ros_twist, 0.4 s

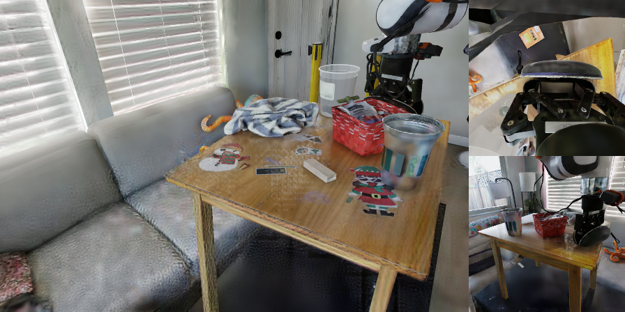R 517 -235 20, -1 -3 -100, -99 10 0, 88. Camera 145 595 334, 71 -52 -47, -61 -79 -6

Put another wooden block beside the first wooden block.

twist: {linear: {x: 0.000, y: 0.000, z: 0.001}, angular: {x: 0.00, y: 0.00, z: 0.00}}
gripper: {position: 0.084}
